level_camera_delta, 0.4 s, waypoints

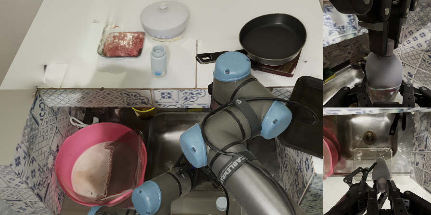R 93 831 522, -1 100 2, 100 2 -9, 22. L 96 920 528, 70 40 59, 63 3 -77, 61. Camera 1169, -7 78 62, 100 9 0

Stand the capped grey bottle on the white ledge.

R499495500500500500478 L499502499499500500461
